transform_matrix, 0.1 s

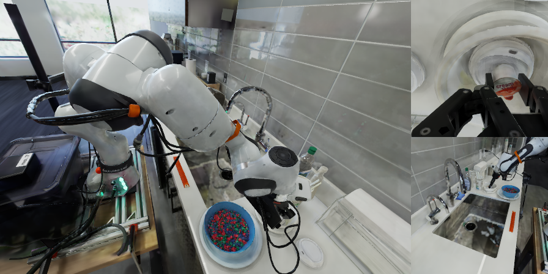R 556 -372 46, 34 4 -94, -10 99 0, 35. Camera 123 -609 634, 33 75 -57, 93 -36 7
matrix: -0.935 -0.104 0.340 0.556 -0.096 0.995 0.039 -0.372 -0.342 0.004 -0.940 0.046; gripper: 0.035

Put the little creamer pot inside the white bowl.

matrix: -0.935 -0.105 0.338 0.556 -0.098 0.994 0.039 -0.373 -0.340 0.003 -0.940 0.046; gripper: 0.058
